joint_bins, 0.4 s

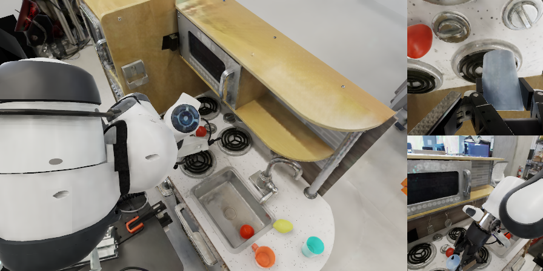R joints -46 69 41 -122 -34 173 -70, 530 165 155, 9 57 -81, -98 19 2, 46. Camera 329 -398 912, 30 51 -81, 86 -51 0

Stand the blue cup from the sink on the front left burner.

133 172 139 154 128 125 111 16
